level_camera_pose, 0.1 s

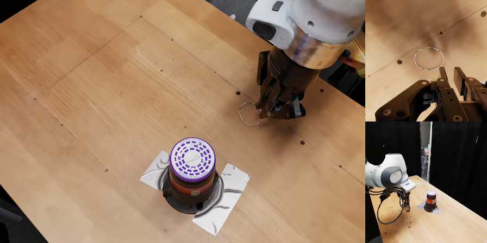R 145 530 300, -14 99 -4, 25 0 -97, 17. Camera 597, 0 89 46, 100 0 0
R536632325486599496525500403017

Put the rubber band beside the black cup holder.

R536638325487599496525500403017
